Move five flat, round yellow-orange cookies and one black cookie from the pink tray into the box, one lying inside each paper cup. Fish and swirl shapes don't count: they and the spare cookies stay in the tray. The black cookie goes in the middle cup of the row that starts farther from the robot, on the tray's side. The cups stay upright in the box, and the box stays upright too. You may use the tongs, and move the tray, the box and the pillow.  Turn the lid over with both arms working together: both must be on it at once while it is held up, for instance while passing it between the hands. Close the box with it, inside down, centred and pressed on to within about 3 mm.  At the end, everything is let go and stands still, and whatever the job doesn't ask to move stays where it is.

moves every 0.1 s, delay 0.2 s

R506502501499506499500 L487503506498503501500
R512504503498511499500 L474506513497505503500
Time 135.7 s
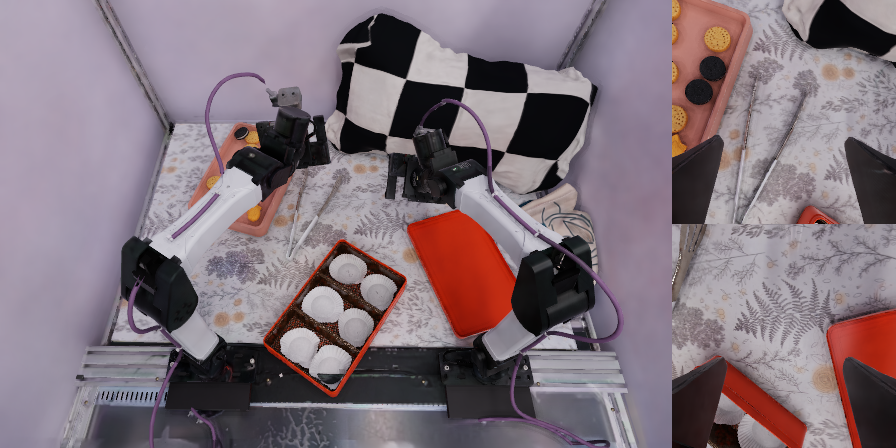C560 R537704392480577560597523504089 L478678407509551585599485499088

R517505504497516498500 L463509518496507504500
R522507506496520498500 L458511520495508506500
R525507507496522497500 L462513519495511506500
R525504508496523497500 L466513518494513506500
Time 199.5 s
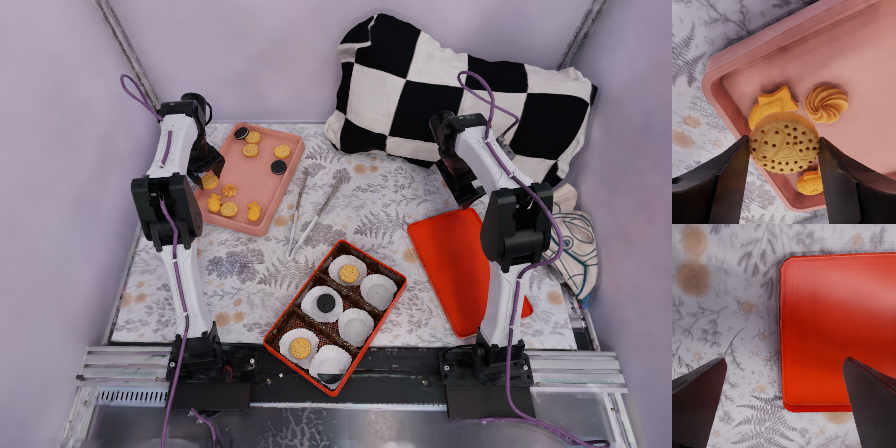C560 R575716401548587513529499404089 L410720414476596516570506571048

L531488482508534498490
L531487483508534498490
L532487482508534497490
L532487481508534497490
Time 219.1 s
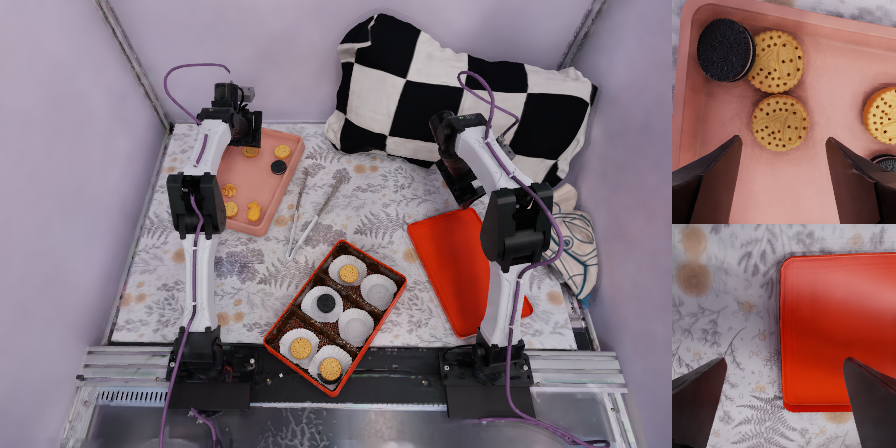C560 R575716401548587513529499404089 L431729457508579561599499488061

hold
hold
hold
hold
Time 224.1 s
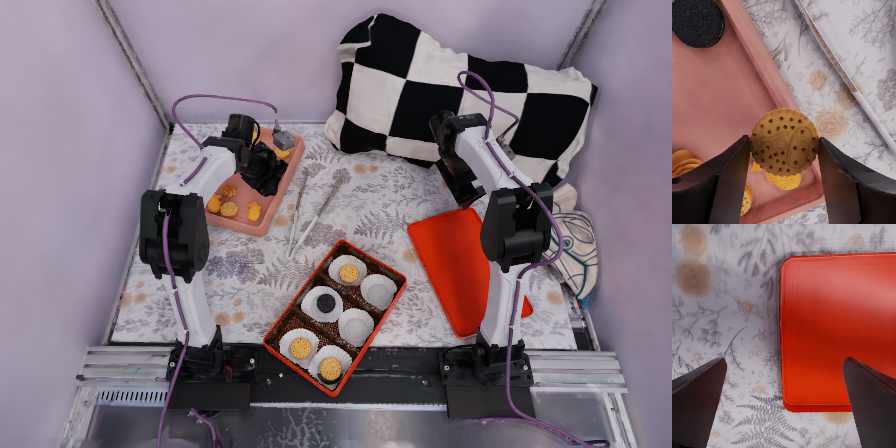C560 R575716401548587513529499404089 L454721410539584538568502427048

L534486459503523498490
L532487461502522498490
L532489458501523498490
L532490456501523498490
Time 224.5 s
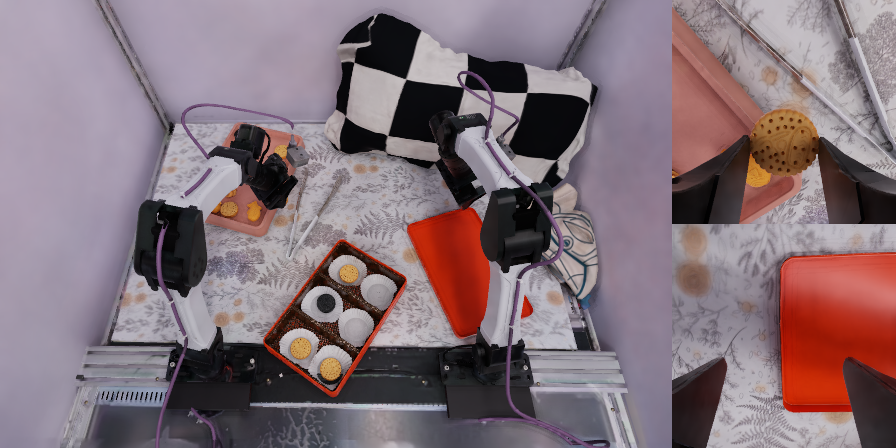C560 R575716401548587513529499404089 L461720400545584532553504415048

L530491456500522498490
L531491454500522498490
L531490454500523498490
L528491456500521499490
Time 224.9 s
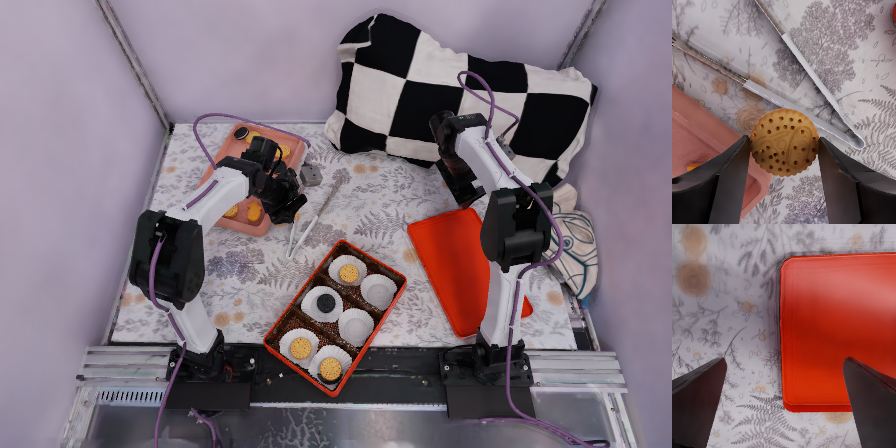C560 R575716401548587513529499404089 L468719389549584522536504407048

L529492454499522499490
L529492453499522499490
L527493454499521498490
L527494452498521498490
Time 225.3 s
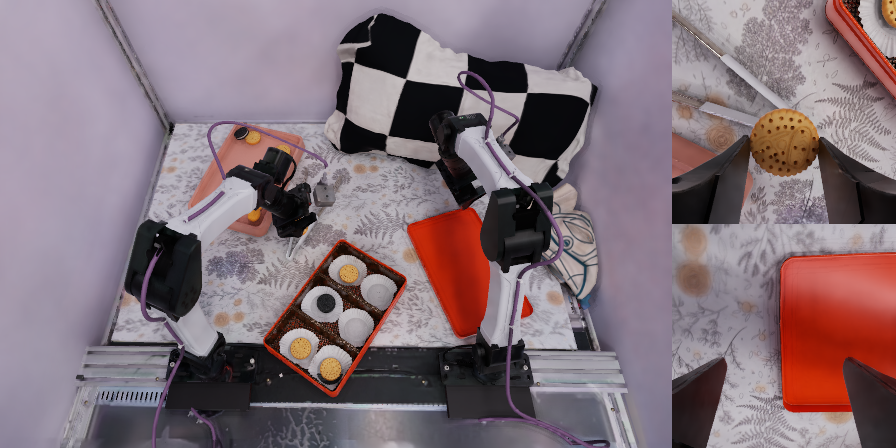C560 R575716401548587513529499404089 L475719378551585513518504402048

L526494451498522498490
L525494454498521499490
L526494451497521499490
L524494452497520499490
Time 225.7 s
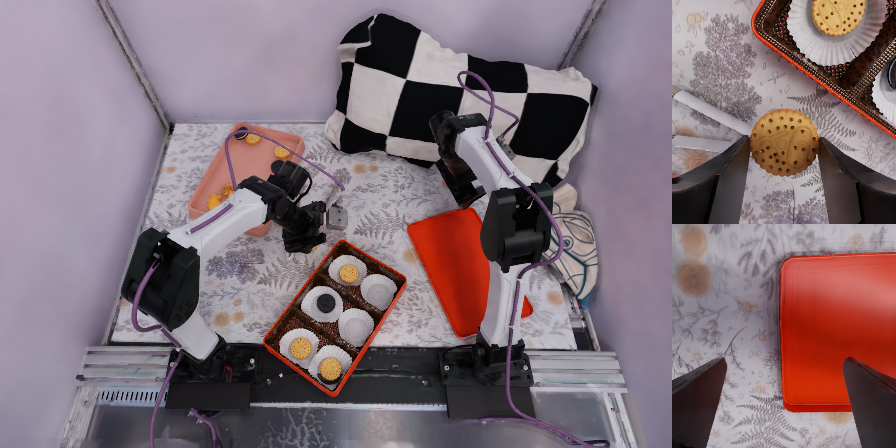C560 R575716401548587513529499404089 L483719366551586503499504400048

L522494453497519499490
L516494464497515498490
L513494469497513498490
L511494472497511498490
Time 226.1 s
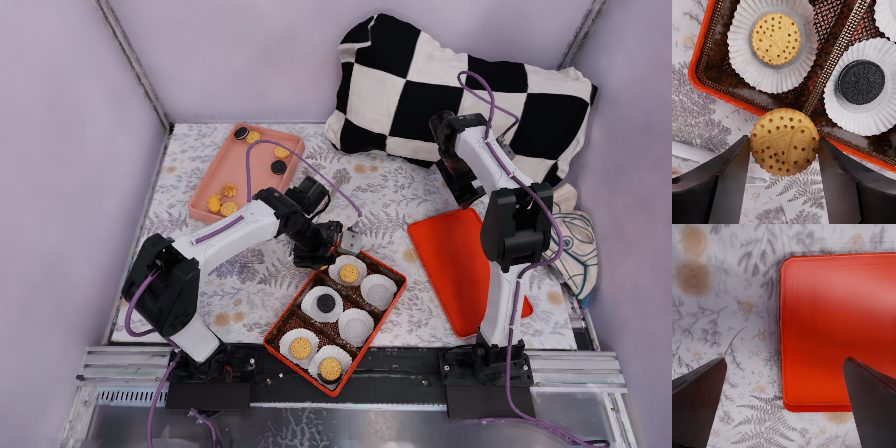C560 R575716401548587513529499404089 L489719355549587493480503402048

L512494471497511498490
L512494471497510498490
L509494474497509498490
L507494477497508498490
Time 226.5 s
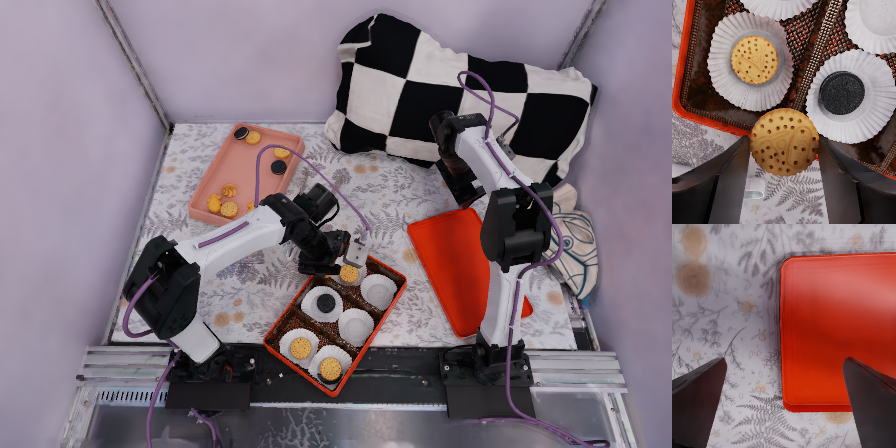C560 R575716401548587513529499404089 L493719350548587489472503404048

L507494478497507498490
L507494478497507498490
L507494478497507498490
L506494480497507498490
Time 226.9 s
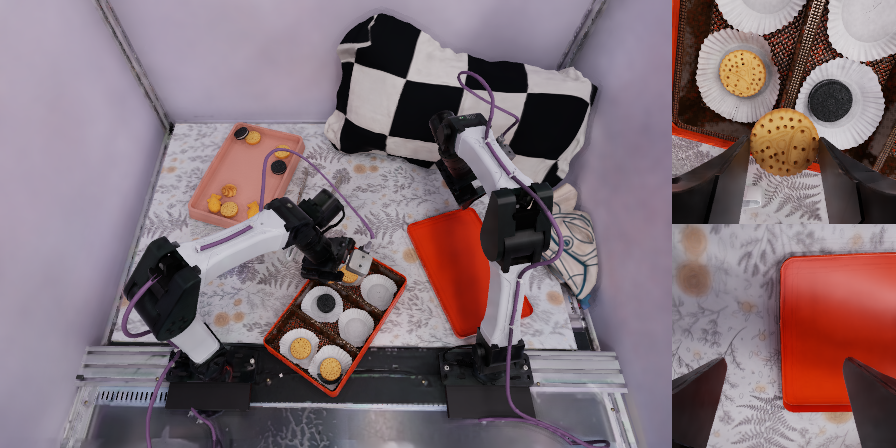C560 R575716401548587513529499404089 L494719347547587486467503406048

L504494483497505498490
L503493485497504498490
L503493486497504498490
L503493486497504498490
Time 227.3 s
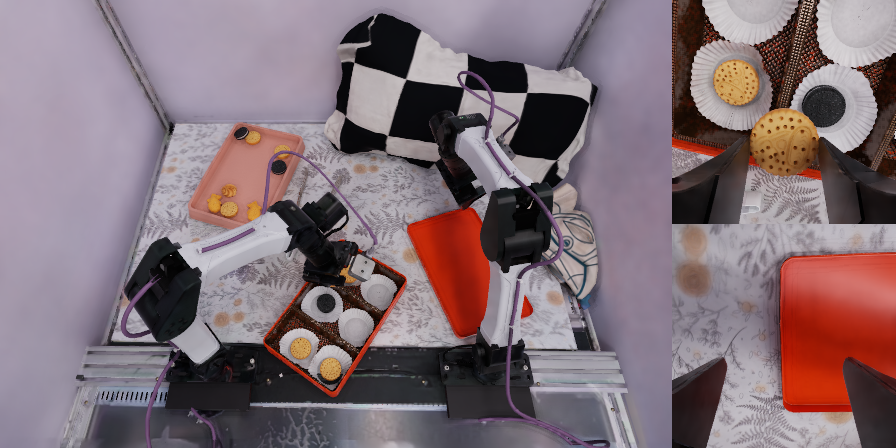C560 R575716401548587513529499404089 L495719345546587485464503407048

L503493486497504498490
L503493488498503498490
L502495493
L501497497
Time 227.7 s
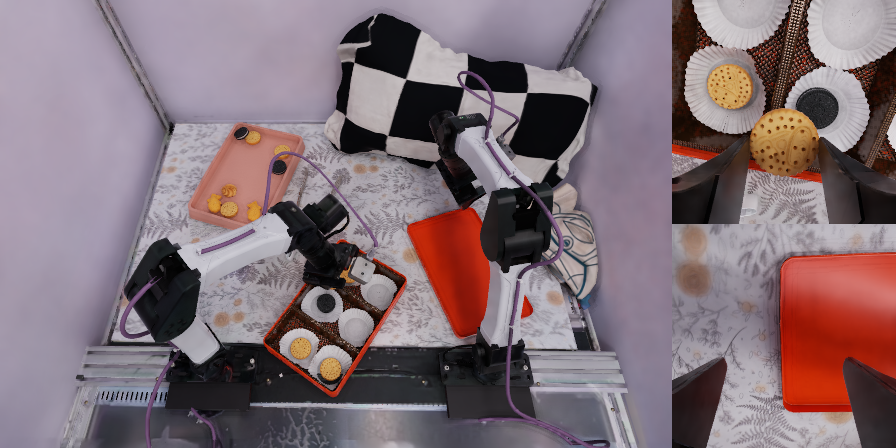C560 R575716401548587513529499404089 L496719343546587482462502407048

hold
hold
hold
hold
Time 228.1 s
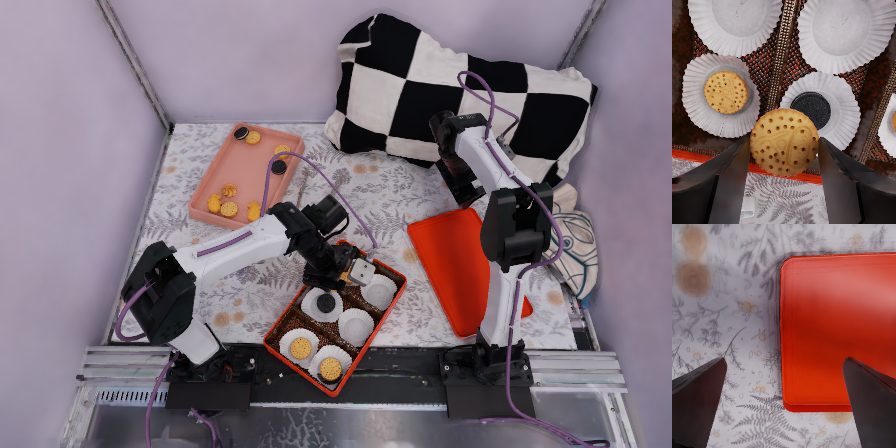C560 R575716401548587513529499404089 L496717341548586481461501408048

hold
L507501488500506501490
L513502476500511501490
L517502469499515502490
L513502477500511502490
L511502484499509502490
L511500488500507501490
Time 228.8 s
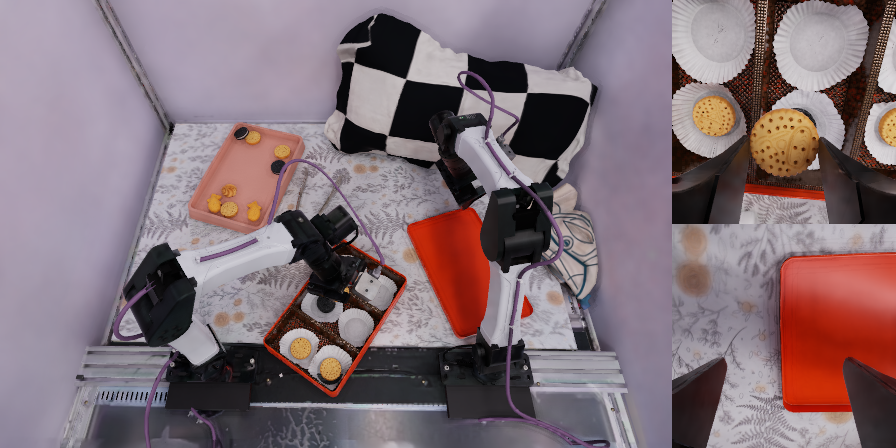C560 R575716401548587513529499404089 L500718332544586475450500414048

L513500488500507501490
L513498489500507500490
L513497492501506500490
L511497495501505499490
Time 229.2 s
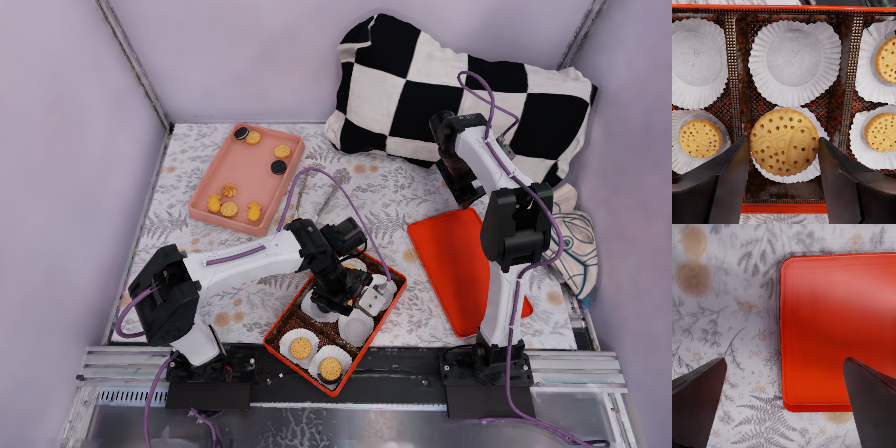C560 R575716401548587513529499404089 L501719328541587471444499417048

L511498495501504499490
L510498496500504500490
L511498495500504500490
L510498497500504500490
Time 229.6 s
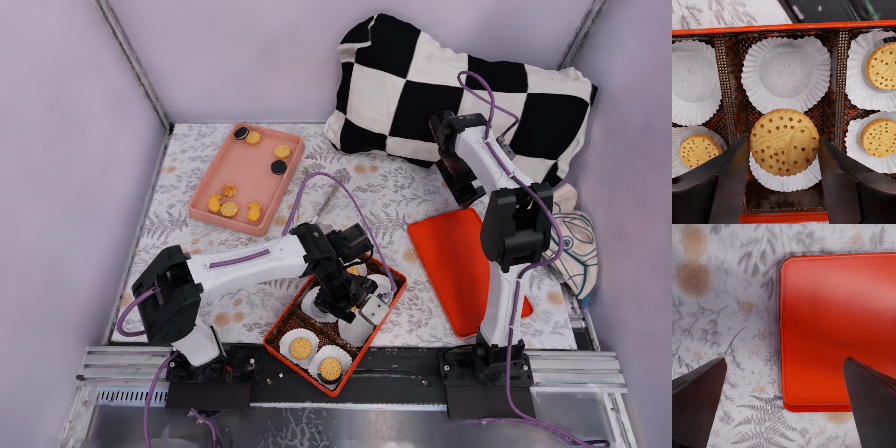C560 R575716401548587513529499404089 L503719325539587469440499420048

L508498499
L507497501
L507497502
L507497502
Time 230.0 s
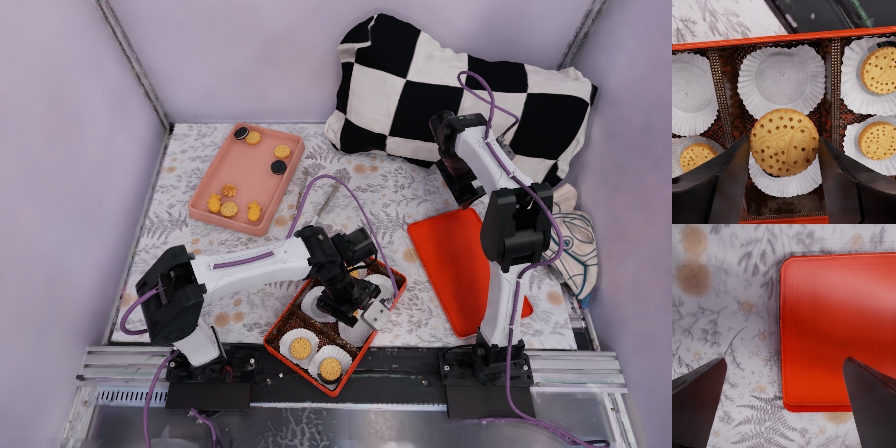C560 R575716401548587513529499404089 L504719323537587468437498422048

L506498502
L503499501
hold
hold
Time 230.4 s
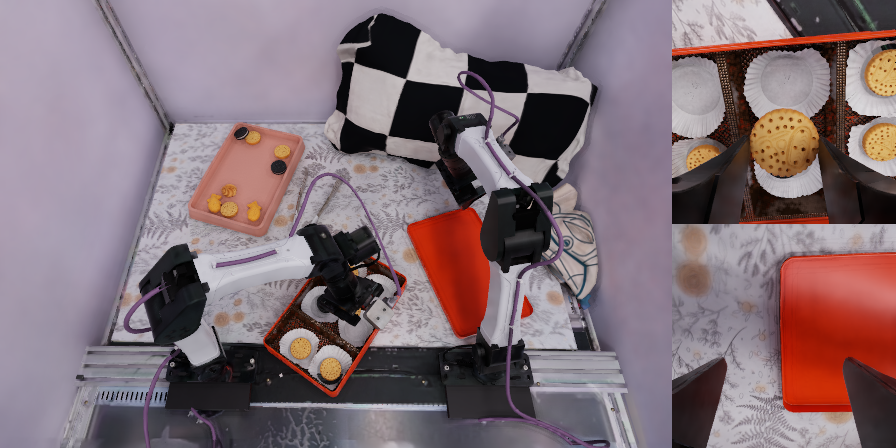C560 R575716401548587513529499404089 L506718324538587468437499422048

hold
L507511493
L515522486
L515524486
L510533491
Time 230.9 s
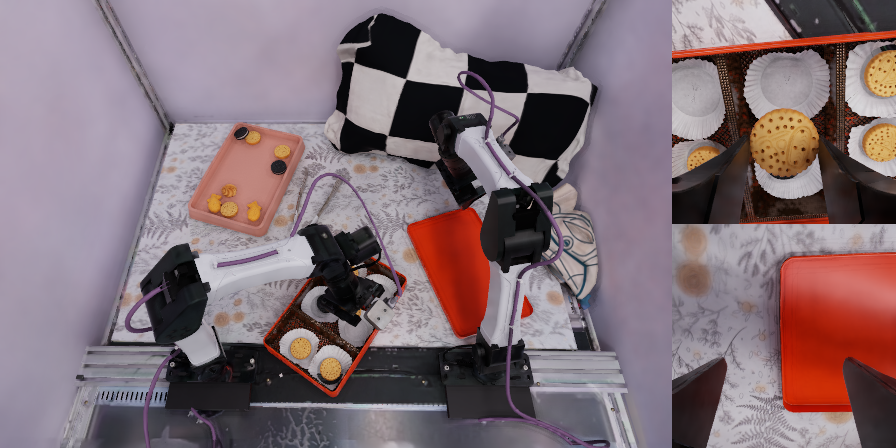C560 R575716401548587513529499404089 L507719323537587467436499423048

L502538499501495501490
L499540502501495501490
L499539503501496500490
L500532504502497500490
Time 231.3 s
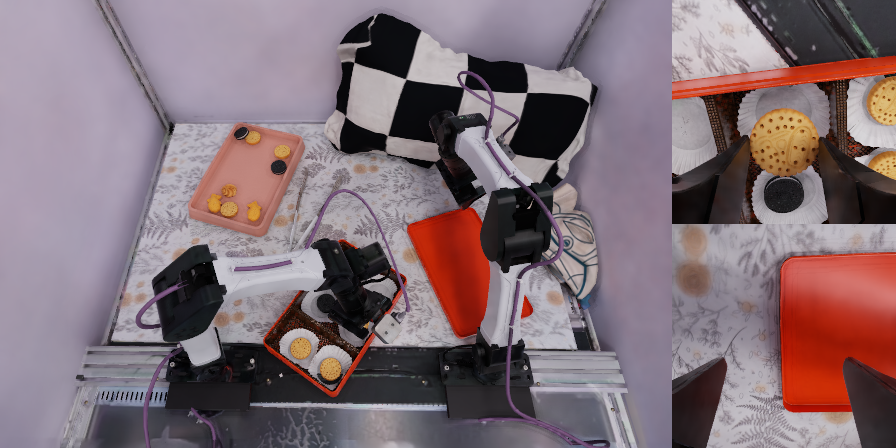C560 R575716401548587513529499404089 L510728319536587465435497424048

L500526505502497499490
L499520504502497500490
L498518503502497500490
L496515503502497501490
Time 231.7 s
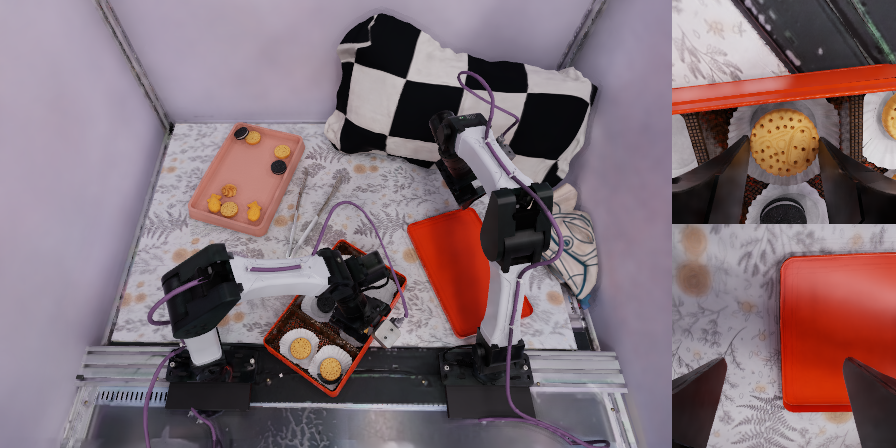C560 R575716401548587513529499404089 L511734319537586466435498424048

L495514502501497501490
L494512502501497502490
L493511501501497502490
L492511501501497503490
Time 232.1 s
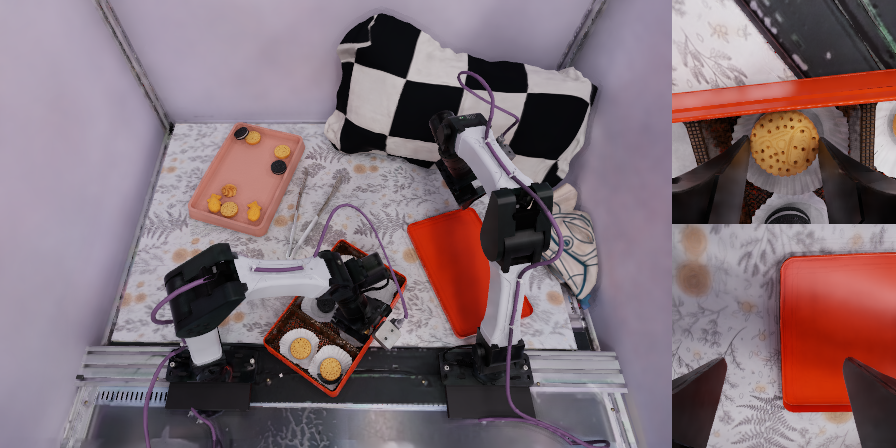C560 R575716401548587513529499404089 L512736319538586466435499424048

L492510501501497503490
L492510501501497503514
L493508501501497503510
L495506502501498502508
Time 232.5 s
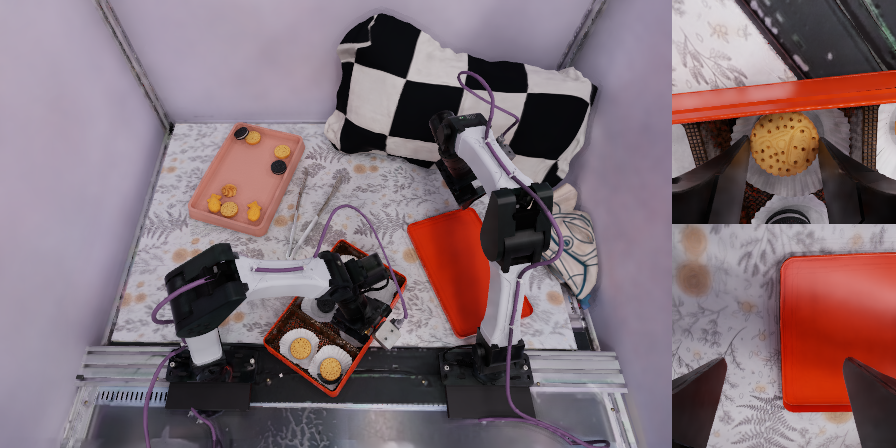C560 R575716401548587513529499404089 L511737319538586466435499424048

L498503503
L499501502
hold
L499493501
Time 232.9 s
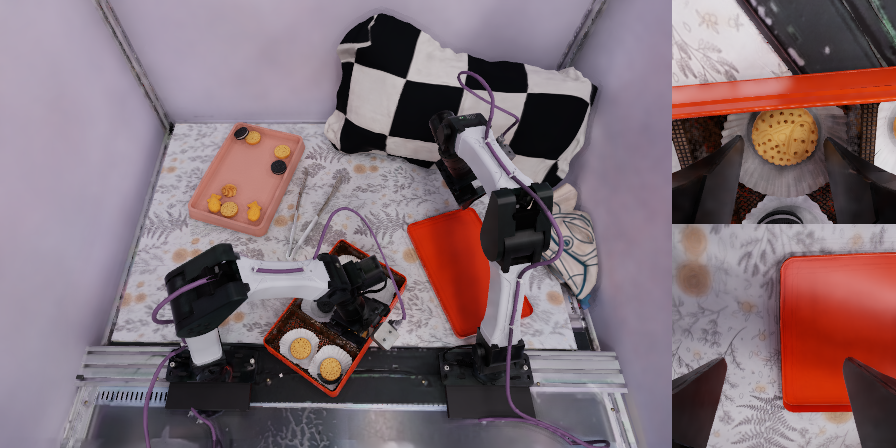C560 R575716401548587513529499404089 L510739319537587467437498423058

L500486500
L500462500
L501438501
L499425515501496497500
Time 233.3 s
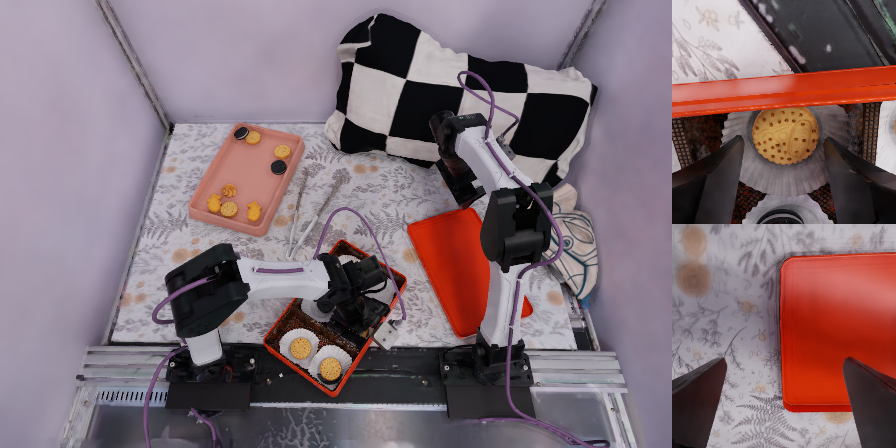C560 R575716401548587513529499404089 L509739319536587468437497422058

L493423527502491495500
L481449536501487497500
L474472543499485499500
L475487543499485499500
